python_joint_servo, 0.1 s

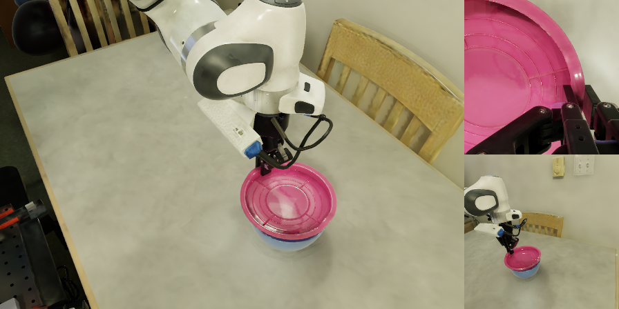R joints -10 29 2 -116 -2 145 -8, 597 -84 94, 0 0 -100, 1 100 0, 12. Camera 278 -486 677, 36 58 -73, 85 -53 0
arm.servo_j([-0.168, 0.503, 0.027, -2.020, -0.034, 2.522, -0.147])
arm.gripper.move(0.012)

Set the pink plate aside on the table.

arm.servo_j([-0.168, 0.498, 0.026, -2.025, -0.043, 2.517, -0.141])
arm.gripper.move(0.000)
